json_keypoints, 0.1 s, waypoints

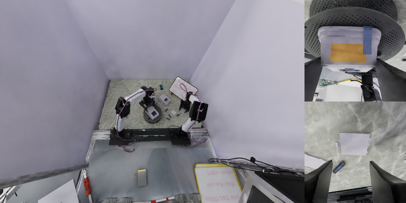R 267 -367 40, 2 0 -100, -35 -94 -1, 59. L 250 13 118, -15 -11 -98, 65 -76 -1, 85. Camera -160 12 972, 50 -3 -87, 1 -100 3
{"right": {"points": [264.3, -367.2, 159.6, 280.6, -330.1, 39.8, 252.5, -404.4, 39.4]}, "left": {"points": [268.3, 26.9, 236.2, 284.4, -26.6, 117.7, 216.2, 53.1, 118.9]}}

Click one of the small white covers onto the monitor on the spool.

{"right": {"points": [259.5, -368.9, 143.4, 276.9, -332.5, 23.5, 246.5, -406.7, 23.3]}, "left": {"points": [272.3, 29.9, 209.3, 273.3, 1.3, 88.5, 231.7, 49.4, 93.6]}}
